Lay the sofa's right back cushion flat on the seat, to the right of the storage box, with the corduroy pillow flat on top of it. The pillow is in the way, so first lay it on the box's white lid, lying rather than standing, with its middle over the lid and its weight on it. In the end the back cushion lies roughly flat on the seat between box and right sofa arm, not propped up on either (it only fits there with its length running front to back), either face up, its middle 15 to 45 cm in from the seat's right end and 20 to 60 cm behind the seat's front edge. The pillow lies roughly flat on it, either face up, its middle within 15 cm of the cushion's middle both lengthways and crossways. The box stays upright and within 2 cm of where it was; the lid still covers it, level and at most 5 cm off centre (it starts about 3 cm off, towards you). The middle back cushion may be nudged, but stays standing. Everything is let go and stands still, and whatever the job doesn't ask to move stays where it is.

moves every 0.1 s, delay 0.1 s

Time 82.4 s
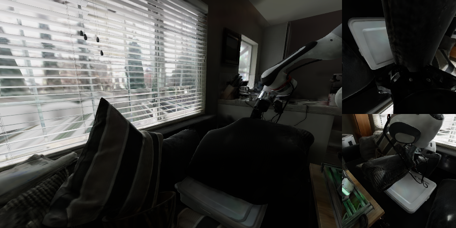C513 R621569455449583479440448439036e692448377

R507469493501507494490
R508454499502507495490
R509438504504507495490
R510422508506507495490
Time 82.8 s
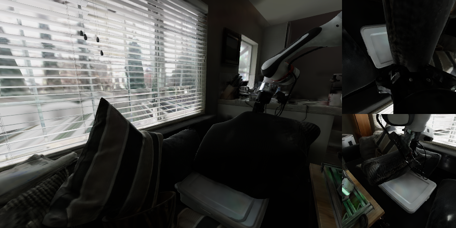C513 R624559452459590482433458439035e685441365

R509409512508507497490e555515458
R505424511507507501490e557519470
R505419510507507503490
R506414508508506503467
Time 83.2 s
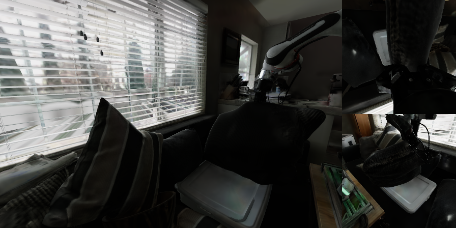C513 R627543455470595488428470438033e691442357

R504428506506505504468e546522482
R503420506507504502468e545523487
R503415505508504501490
R499428503506503503490
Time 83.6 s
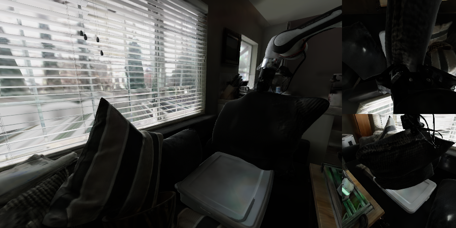C513 R631528457476597494424477439032e699445354

R496444503505503505490e526515494
R494462502504502506490e521513497
R494473501503502506490
R493476500502501507490
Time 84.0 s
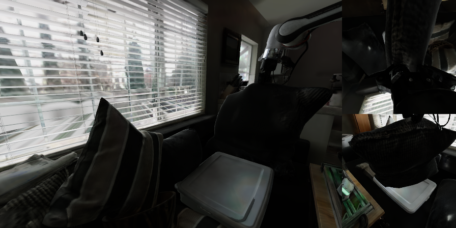C513 R632518458478598498423481439032e704447353

R493477501502501507490
R494478501502501507490
R495483500502501506490
R497489499501500504490
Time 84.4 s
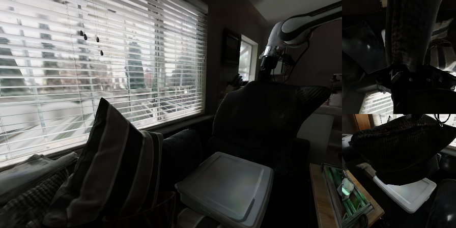C513 R631514458474597499423479440032e706449353

R497496498
R497500498
R497502499
R497503500
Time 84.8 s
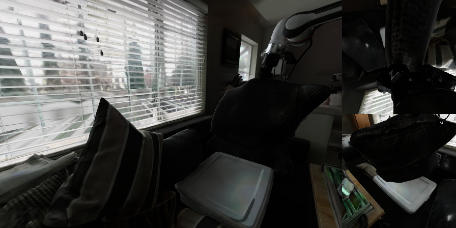C513 R631511458471596500424477439032e709451352

R498503500
R500503501
R500503501
R501502501
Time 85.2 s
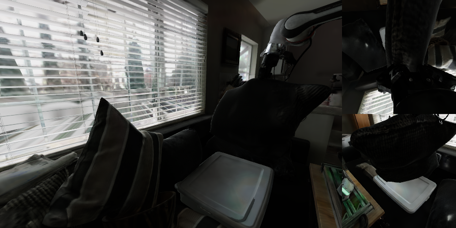C513 R630511457471596500424477439032e708450352

R501502502
R502501502
R502500502
R502500502
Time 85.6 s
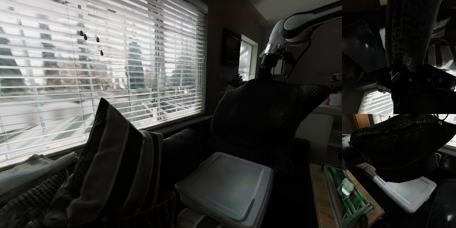C513 R630512457472596499424477439032e707450352

R502500502
R501500502
hold
hold
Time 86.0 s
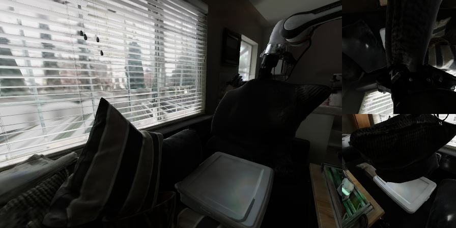C513 R631512457472596499423477440032e707450352

hold
hold
hold
hold
hold
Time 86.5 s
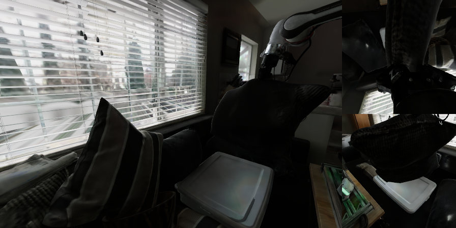C513 R631512458472596500423477440032e707450352

hold
hold
R509499512500504501490
R518499524500508502490
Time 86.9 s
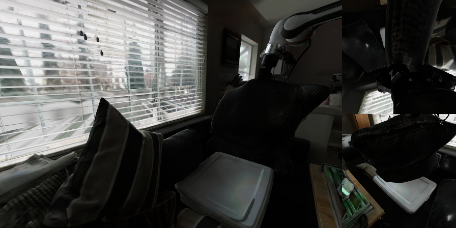C513 R630512458472596500424477440032e707450352

R526498535500512502490e507507517
R523498532499510502490e510509518
R523497534499511502490
R521496537499512502490
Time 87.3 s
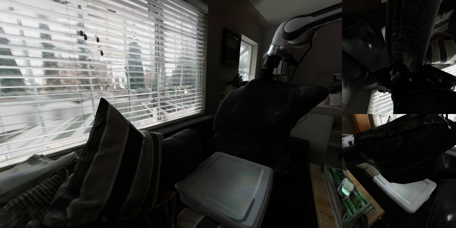C513 R637512465469595503419476446032e707450354

R522496541499514502490
R517497534500511500490e506508523
R518498536499512500490e504508524
R519498538499513500490
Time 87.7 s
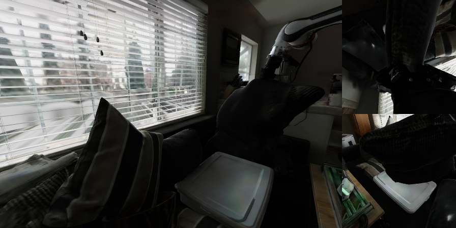C513 R644511475467594506415473455032e708451358

R521498542499514502490
R517498535499511501490
R518499537499512501490
R517499540499514501490
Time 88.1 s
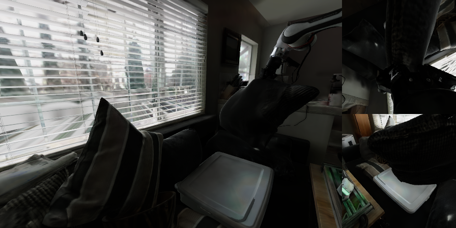C513 R650511484465593510412470464032e709452363

R517499544499516502490
R516499548499517502490
R515498550499518503490
R512498546499517504490e495508530
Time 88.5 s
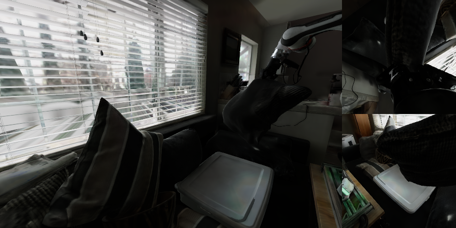C513 R657511496463592515409468476032e708453368

R509498548500518505490e495509531
R508498549500519506490
R505500545500517505490
R502501547500517506490
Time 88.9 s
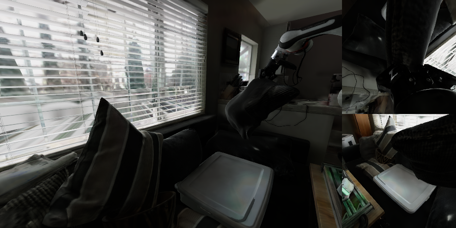C513 R662510509462590523407464490032e707455375

R499502549500519508490
R497502545500517508490
R494503547501518509490
R493503550501518510490
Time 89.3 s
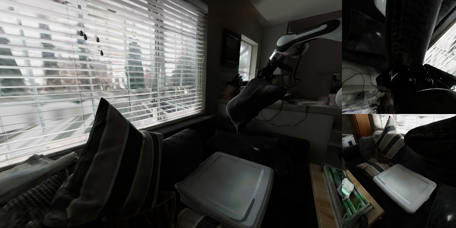C513 R665509521462587532409459505032e705457381

R492504545501516509490
R491505548501517510490
R491505551502519510490
R491505547501517509490
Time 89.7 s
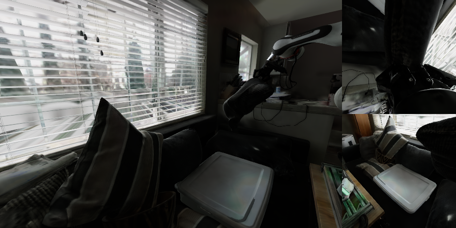C513 R665509533462583541414452518032e703460387

R491508549502518509490
R492510552502519509490
R492510544502515508490
R492521540501513507490
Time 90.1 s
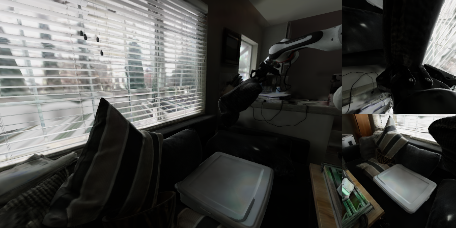C513 R665509545462578550423444530032e701463394

R492530537501512506490
R492543529501510505490
R491552522500507504490
R489548514500504503490
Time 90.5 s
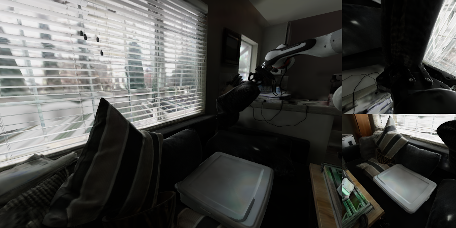C513 R666515553464575555429439536032e700468399

R494548504499503502490
R498547496
R498538493
R505535485
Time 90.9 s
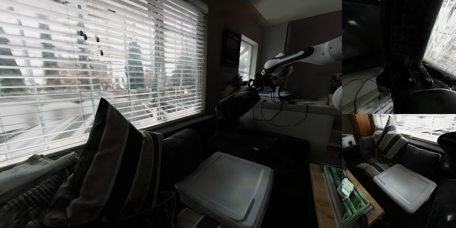C513 R668527554463574556432437538032e703472401

R510533478499500500490
R511529477
R512530473499498500490
R511531470499497501490
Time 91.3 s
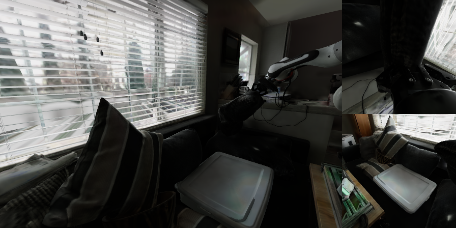C513 R675534550464574556433437540032e708473397

R510535469499496501490
R510542466498496502490
R511548464497495502490
R512552463496495502490
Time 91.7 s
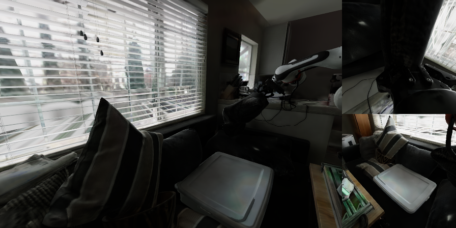C513 R683538544462572558434435538032e714473391

R512557462495494503490
R510560462494494503490
R507563463494494504490
R505566464494494504490
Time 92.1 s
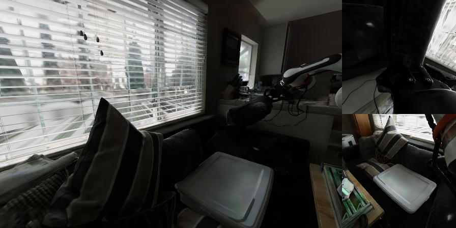C513 R692546537460571558435433536032e721477385

R502567465494494505490
R500567466494494505490
R497569467494494505490
R494571469494494505490
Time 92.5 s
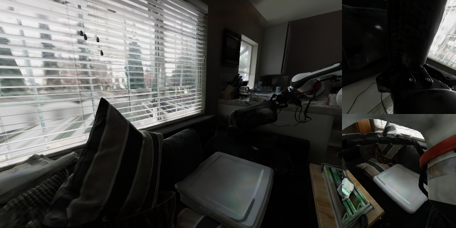C513 R701556530456569557437431535032e728483380

R492571471494493505490
R490575473494493504490
R487577474494493504490
R485576476493493504490
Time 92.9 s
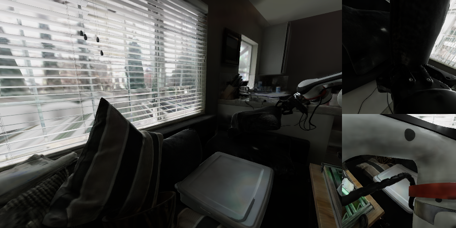C513 R707568524452567557439428534033e733491376

R482576479494493504490
R482577482494493503490
R481575485494493503490
R479575487494494503490
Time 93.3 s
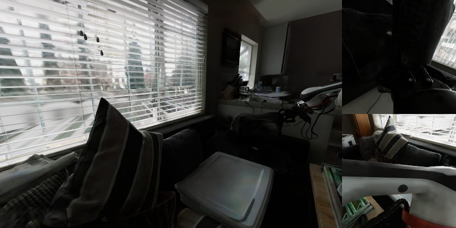C513 R710582520449566556441426533033e736500375

R478572489495494502490
R476567491495494502490
R475556494495494501490
R473549496495494501490
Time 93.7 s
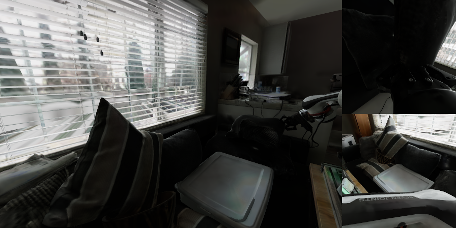C513 R711596518446564555443424533033e738509375

R472544497495494500490
R471542497495494500490
R471540496495494500490
R471539495494494499490
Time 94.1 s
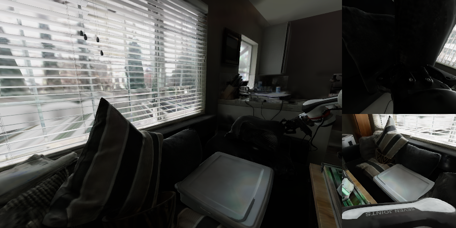C513 R712602518445563556444423532033e738515375

R471539494494495499490
R471539493494495499490
R471540493494495499490
R471540493494494499490e492507519
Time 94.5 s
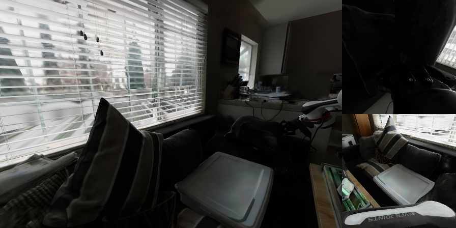C513 R712604518445562556445422531033e738517376

R471538493493495498490e492505519
R471535493493495498490
R471533493492495498490
R472533492492495499490
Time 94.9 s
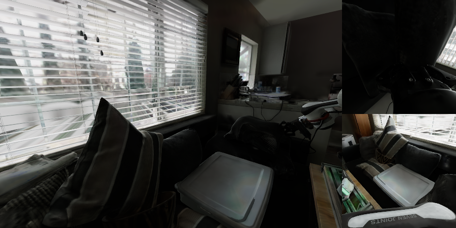C513 R711606519445561557445422530033e737518376

R472532492492495499490
R474529492493495499490
R479522494494496499466
R488513496496497499465
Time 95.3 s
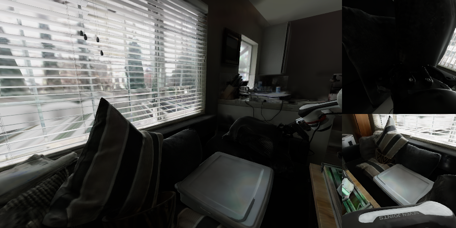C513 R707612517444564553444424532036e736519379

R496505497498499499464
R500501497499499499464
R501501496
R501500496
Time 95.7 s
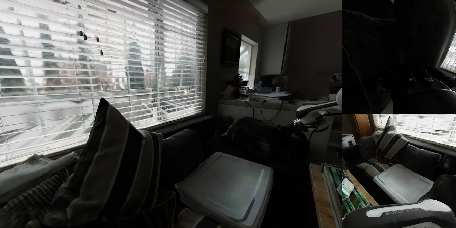C513 R704614518444565551443425533037e735519381

R501500496
R501500497
R501499497
R501499497
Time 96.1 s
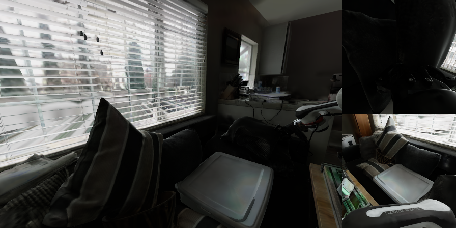C513 R704614517444566550443425533037e735519381

R501499497
R501499498
R500499498
R500498499
R500498499
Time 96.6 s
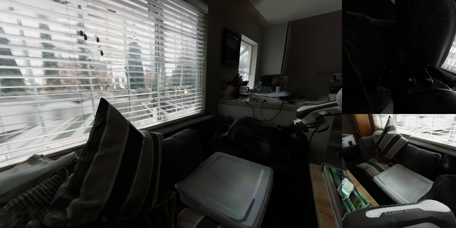C513 R704614517443566550442425533037e735519381

R500498500
R500498500
R500498500
R500498500500500501530
R500498500500500500530
R500498500501500500530
R499494503501501501522
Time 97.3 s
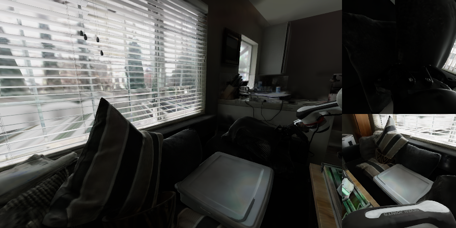C513 R705616515444567549442426534048e736519380

R498490506502501502513
R497489507
R498490506
R498492505
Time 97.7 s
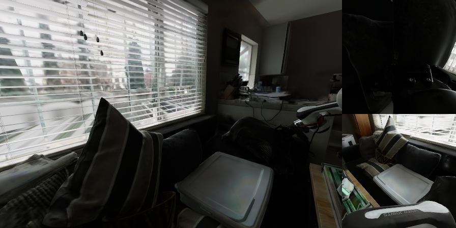C513 R705615516444567549441426533066e736519380

R498494504
R498496502
R498498501
hold
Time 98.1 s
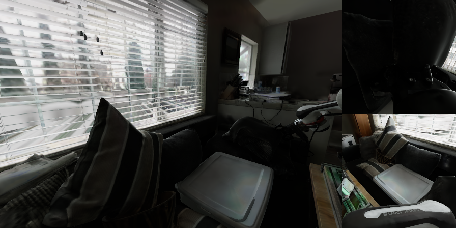C513 R705614516443566550442425533066e736519380

hold
R508489492
R518478483
R526467476500500498500
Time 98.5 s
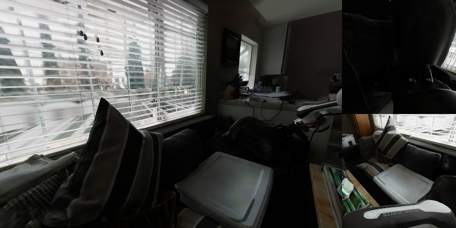C513 R705612517443565550444424533066e736518379

R531460469498499496500
R530453466495498492500
R526449467492497488500
R523446468489498485500
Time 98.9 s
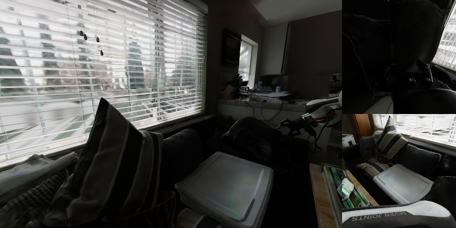C513 R714600512445565552442425532066e739511371

R522447468487499483500
R523448468486499482500
R526449466485500481500
R523468471488501485500
